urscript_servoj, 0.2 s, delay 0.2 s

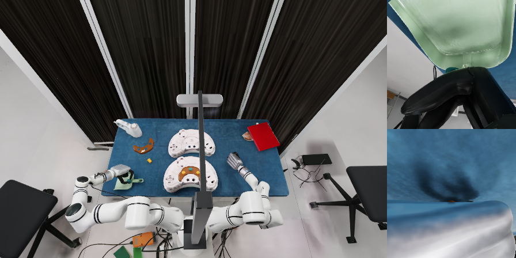R joints 1 -120 81 -55 -40 -40 -182, 448 -292 12, 48 -31 -82, 54 84 0, 16, tips -13 96 112, -28 113 139, -35 81 101, -52 80 94, -58 82 63. L joints 3 -74 -63 -62 32 -51 83, 260 403 61, -40 -45 -80, 88 -43 -20, 17, tips 8 94 119, 24 110 143, 29 81 93, 42 77 76, 60 72 74. Camera -174 23 1278, 56 -1 -83, 1 -100 2
servoj([0.0136, -2.0927, 1.4198, -0.9685, -0.6963, -0.6922, -3.1798]) # right
rq_move(216) # right
set_thumb([-0.013, 0.096, 0.112]) # right
set_index([-0.028, 0.113, 0.139]) # right
set_middle([-0.035, 0.081, 0.101]) # right
set_ring([-0.052, 0.080, 0.094]) # right
set_little([-0.058, 0.082, 0.063]) # right
servoj([0.0466, -1.2900, -1.0954, -1.0764, 0.5538, -0.8893, 1.4486]) # left
rq_move(211) # left
set_thumb([0.008, 0.094, 0.119]) # left
set_index([0.024, 0.110, 0.143]) # left
set_middle([0.029, 0.081, 0.093]) # left
set_ring([0.042, 0.077, 0.076]) # left
set_little([0.060, 0.072, 0.074]) # left

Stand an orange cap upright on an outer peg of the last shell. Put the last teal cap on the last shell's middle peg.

servoj([0.0174, -2.0676, 1.3667, -0.9708, -0.6124, -0.6710, -3.2249]) # right
rq_move(248) # right
servoj([0.0023, -1.2153, -1.0308, -1.3500, 0.5854, -0.6109, 1.2459]) # left
rq_move(255) # left
set_middle([0.029, 0.081, 0.092]) # left
